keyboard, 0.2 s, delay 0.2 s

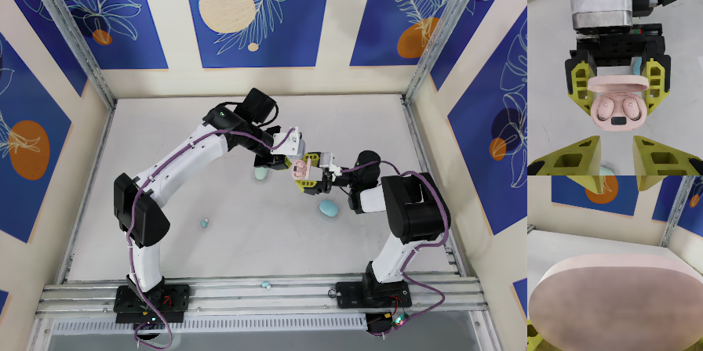R 95 796 491, -99 1 16, 15 -20 97, 58. L 58 716 481, 66 75 6, -17 23 -96, 18. Camera 961, -1 86 52, 100 1 0

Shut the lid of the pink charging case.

R> x41 L> r1 x1
